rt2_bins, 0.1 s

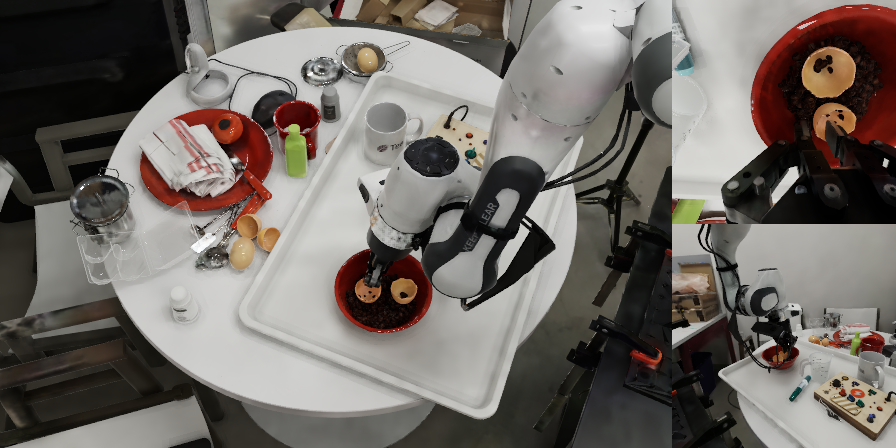R 568 109 64, 19 4 -98, -14 99 1, 19. Camera 321 713 1148, 26 -51 -82, -89 -45 -1

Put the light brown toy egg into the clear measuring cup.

0 137 130 131 132 128 113 187
